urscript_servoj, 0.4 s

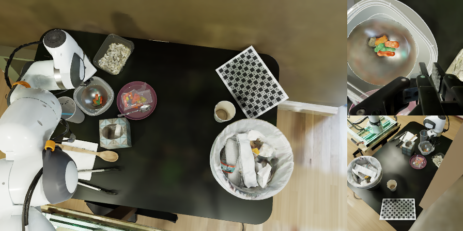R joints 18 41 -1 -94 0 136 96, 663 207 135, 2 0 -100, 98 19 2, 14. Camera 340 -230 1188, 21 5 -98, 20 -98 0
servoj([0.3112, 0.7164, -0.0105, -1.6341, 0.0048, 2.3726, 1.6691])
rq_move(216)

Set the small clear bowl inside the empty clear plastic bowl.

servoj([0.3109, 0.5757, -0.0085, -1.6595, 0.0045, 2.2282, 1.6732])
rq_move(80)
